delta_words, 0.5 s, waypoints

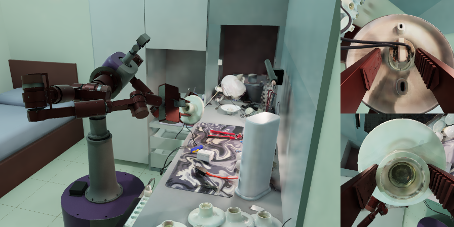R 77 447 1292, 71 38 59, 2 83 -56, 56. L 88 466 1330, 8 -19 -98, 47 -86 21, 44. Base. Camera 754, 0 34 94, 100 0 0

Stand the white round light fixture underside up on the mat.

R left 1 away 2 tipaway 0 close 40 L right 3 down 1 near 4 tipaway 0 close 1 B499500500
